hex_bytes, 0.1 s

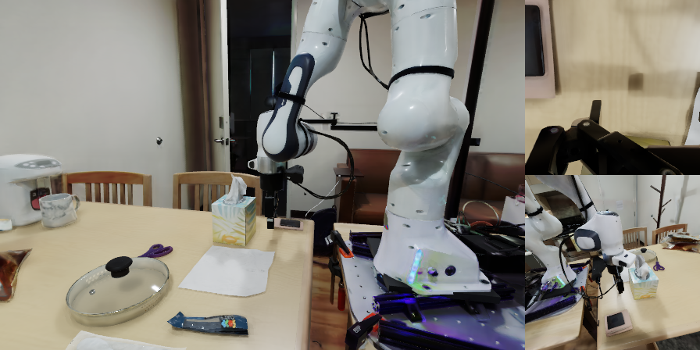R 33 343 790, 2 100 -2, -14 -2 -99, 88. Camera 408, 0 23 97, 100 -1 0

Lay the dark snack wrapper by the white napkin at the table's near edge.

7DA8B37F78017FB7F600B
